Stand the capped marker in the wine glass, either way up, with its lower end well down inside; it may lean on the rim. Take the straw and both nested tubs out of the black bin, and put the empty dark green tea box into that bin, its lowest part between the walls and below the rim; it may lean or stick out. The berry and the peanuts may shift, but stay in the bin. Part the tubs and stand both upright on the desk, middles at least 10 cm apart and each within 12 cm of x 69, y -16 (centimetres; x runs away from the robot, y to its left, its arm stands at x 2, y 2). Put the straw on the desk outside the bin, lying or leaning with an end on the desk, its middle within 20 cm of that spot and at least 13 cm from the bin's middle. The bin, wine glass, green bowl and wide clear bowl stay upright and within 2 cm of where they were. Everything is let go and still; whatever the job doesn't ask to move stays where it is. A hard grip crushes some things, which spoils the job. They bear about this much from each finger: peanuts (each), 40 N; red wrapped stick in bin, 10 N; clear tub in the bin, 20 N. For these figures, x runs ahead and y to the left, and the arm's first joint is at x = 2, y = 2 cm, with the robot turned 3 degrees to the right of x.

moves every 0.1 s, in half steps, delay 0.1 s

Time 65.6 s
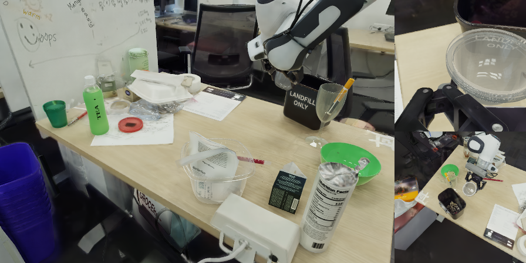C533 R576585464540581544568506427075e590483335

R456546477523484477500
R458556480523484477500
R460562484523484477500
R465562487522484478500
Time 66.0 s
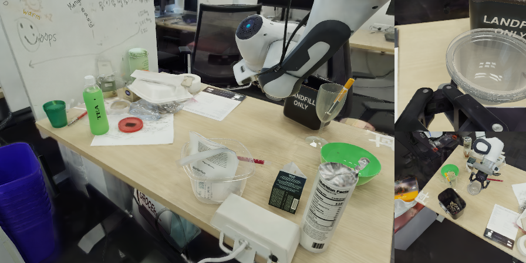C533 R569593459546571554574503433075e581489330

R475570495521484481500
R481576503519486485500
R487570513518486488500e473576496
R491568516516488492500
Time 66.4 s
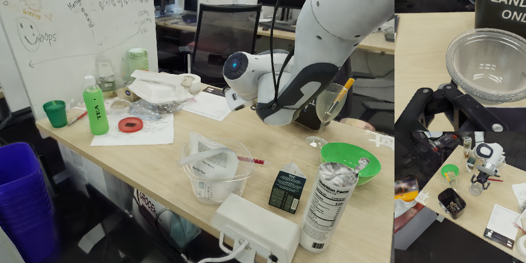C533 R566606456549561562578499438075e574500327

R492560517513490494500
R492550517511492498500
R490538517509494499500
R490528517507494500500
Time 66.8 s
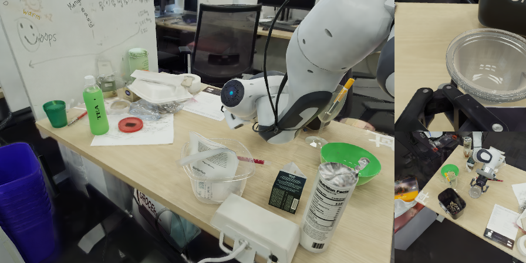C533 R566617456550556566580497440075e572510327

R490522514507496503500
R493516514505496504500
R495514513505496504500
R495514513505496504500
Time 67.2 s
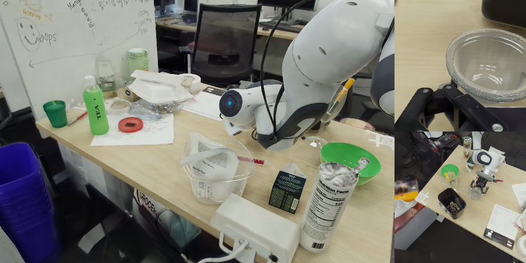C533 R565621457550555567581497441075e572514328

R495514511
R495516511
R495510511
R493504512
